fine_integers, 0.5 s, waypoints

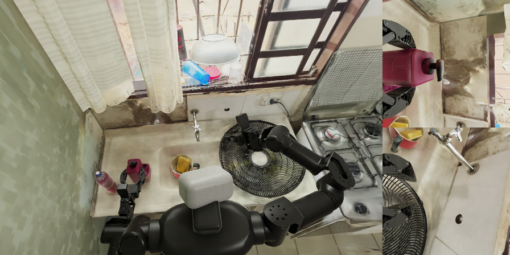R 519 -196 192, 64 28 -71, 41 -91 0, 42. L 381 333 131, 98 -3 -20, -3 -100 0, 69. Camera -116 37 1213, 56 -2 -83, -7 -100 -2
51893,-19553,19203,-27113,-5740,-11092,4151,38073,33338,13104,24207,-429,19707,6895

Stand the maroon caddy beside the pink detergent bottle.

51901,-19558,19232,-27113,-5939,-11096,4166,32423,36492,11477,24548,75,19748,4037
